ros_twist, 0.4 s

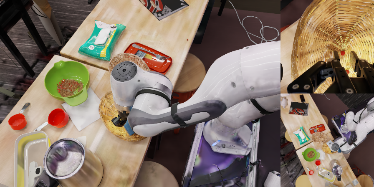R 378 156 28, 0 0 -100, 58 81 0, 26. Camera 215 482 848, 17 -49 -86, -95 -33 -1

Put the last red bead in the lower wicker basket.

twist: {linear: {x: -0.018, y: -0.085, z: 0.114}, angular: {x: 0.00, y: 0.00, z: 0.00}}
gripper: {position: 0.026}
